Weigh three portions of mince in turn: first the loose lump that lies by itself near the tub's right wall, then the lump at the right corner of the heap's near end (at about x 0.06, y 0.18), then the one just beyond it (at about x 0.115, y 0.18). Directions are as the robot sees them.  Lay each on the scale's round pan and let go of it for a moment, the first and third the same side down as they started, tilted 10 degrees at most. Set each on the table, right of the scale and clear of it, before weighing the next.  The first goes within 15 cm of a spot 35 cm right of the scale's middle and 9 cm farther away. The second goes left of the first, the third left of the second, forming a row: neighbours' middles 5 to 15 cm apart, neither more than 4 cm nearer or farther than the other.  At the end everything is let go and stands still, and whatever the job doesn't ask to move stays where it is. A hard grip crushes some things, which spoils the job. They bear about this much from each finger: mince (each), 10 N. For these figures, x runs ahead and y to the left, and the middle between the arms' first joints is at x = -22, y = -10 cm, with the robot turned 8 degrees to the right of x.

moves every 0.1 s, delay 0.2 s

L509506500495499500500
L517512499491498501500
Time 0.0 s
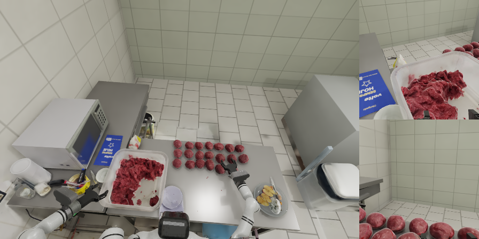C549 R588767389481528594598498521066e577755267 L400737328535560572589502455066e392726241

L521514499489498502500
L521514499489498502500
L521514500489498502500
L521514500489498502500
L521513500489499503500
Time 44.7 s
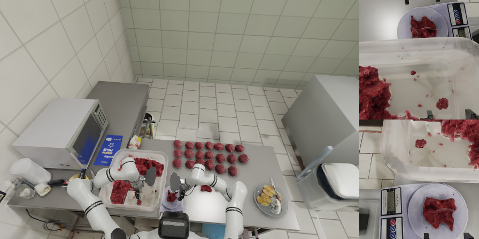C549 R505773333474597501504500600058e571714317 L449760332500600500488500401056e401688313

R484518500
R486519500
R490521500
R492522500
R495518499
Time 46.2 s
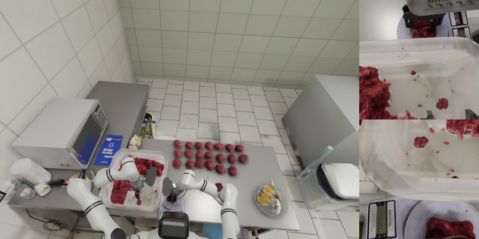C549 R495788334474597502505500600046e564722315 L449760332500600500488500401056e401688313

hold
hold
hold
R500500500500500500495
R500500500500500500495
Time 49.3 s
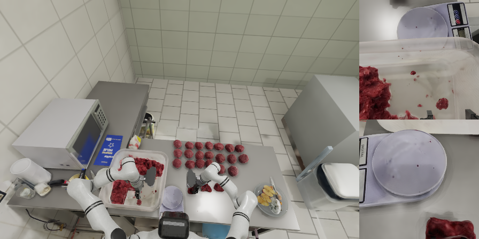C549 R529795347475597502505500600038e585722308 L449760332500600500488500401056e401688313

R499504499500500500521
R499501500500500500514
hold
R502489500
R504478500
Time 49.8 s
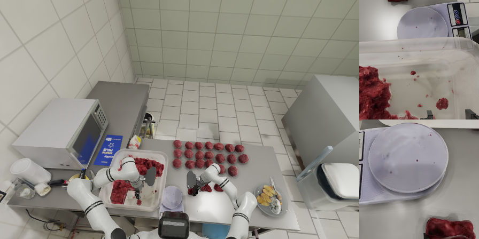C549 R529798348474597502505500600058e585724307 L449760332500600500488500401056e401688313

R508468501
R511464500
R511467501
R509473500
R505486500
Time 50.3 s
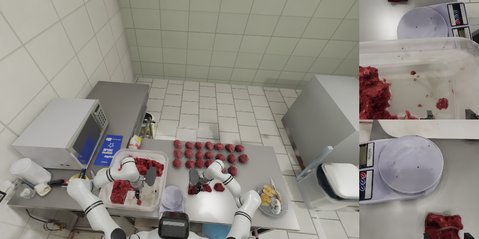C549 R532785347474597501505500600059e587718308 L449760332500600500488500401056e401688313

R502495500
hold
hold
hold
hold
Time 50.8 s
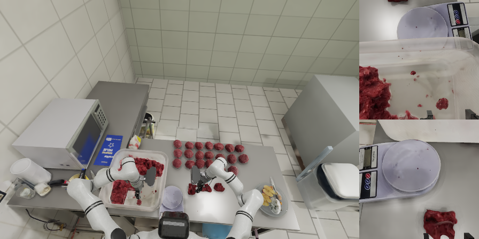C549 R534780347474597501505500600059e589715309 L449760332500600500488500401056e401688313

hold
hold
hold
hold
hold
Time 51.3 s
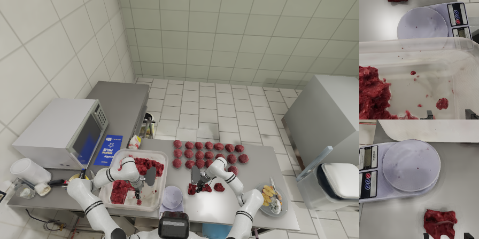C549 R534780347474597501505500600059e589715309 L449760332500600500488500401056e401688313

hold
hold
hold
hold
hold
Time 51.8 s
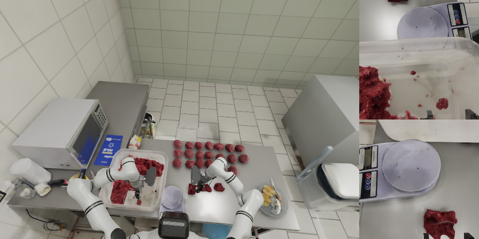C549 R534780347474597501505500600059e589715309 L449760332500600500488500401056e401688313

done
